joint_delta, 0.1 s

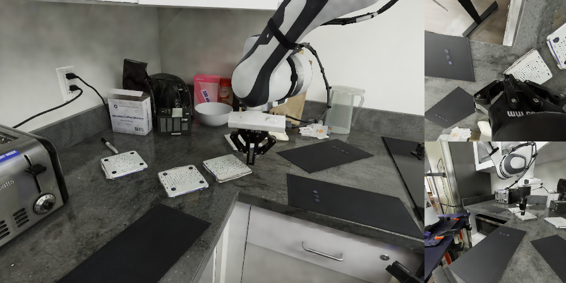R joints -5 32 7 -115 -11 147 42, 605 30 59, 1 -3 -100, 53 85 -2, 11. Camera 42 357 447, 84 -30 -46, -33 -95 3

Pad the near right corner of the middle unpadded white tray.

R493520511519514502490489
